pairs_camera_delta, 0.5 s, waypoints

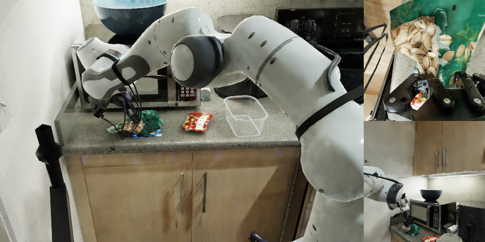R -154 7 1187, 39 70 60, -37 -48 80, 37. Camera 651, 0 -86 -51

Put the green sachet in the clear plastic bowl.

position x=+14 y=-62 z=-53 rotation rx=-0.2 ry=-0.1 rz=+0.2 grip=-37
